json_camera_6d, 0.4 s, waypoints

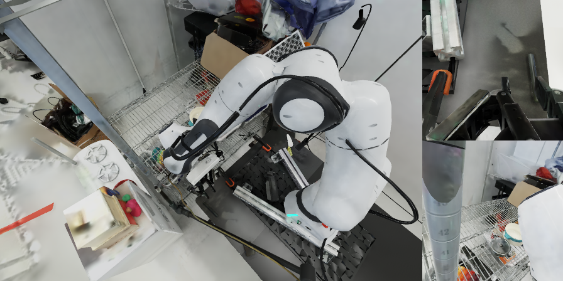R -5 225 839, 46 78 41, -69 61 -39, 35. Camera 961, 0 -46 -89
{"arm": {"position": [-0.005, 0.225, 0.839], "rotation": [0.560, 0.103, -0.822, -0.686, 0.613, -0.391], "gripper": 0.035}}

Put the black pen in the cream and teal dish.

{"arm": {"position": [-0.028, 0.245, 0.848], "rotation": [0.507, 0.154, -0.848, -0.763, 0.537, -0.359], "gripper": 0.038}}
